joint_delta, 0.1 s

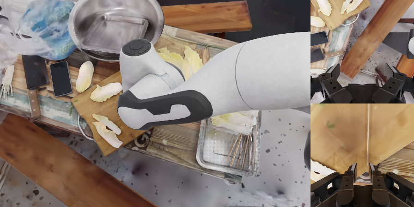R joints 25 33 21 -112 0 135 9, 393 51 62, -23 5 -97, -19 -98 -1, 24. L joints 0 -41 -1 -153 0 112 45, 331 377 326, 1 0 -100, -100 1 -1, 85. Camera 130 21 869, 37 -3 -93, -9 -100 0

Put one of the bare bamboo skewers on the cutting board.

R506342508378484515538541
